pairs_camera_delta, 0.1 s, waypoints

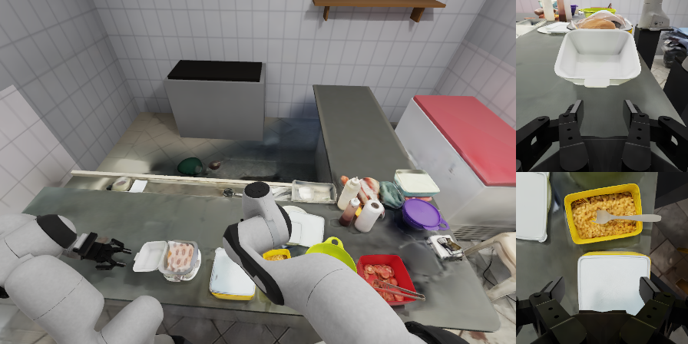R -1 273 849, 1 69 72, -7 72 -69, 85. L -590 381 1013, 93 31 21, -8 71 -70, 46. Camera 1072, 0 -69 -72

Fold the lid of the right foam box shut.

R: position x=+0 y=+0 z=+0 rotation rx=-0.2 ry=-0.1 rz=+0.3 grip=+1 | L: position x=+5 y=+4 z=+14 rotation rx=+1.0 ry=-0.1 rz=+0.0
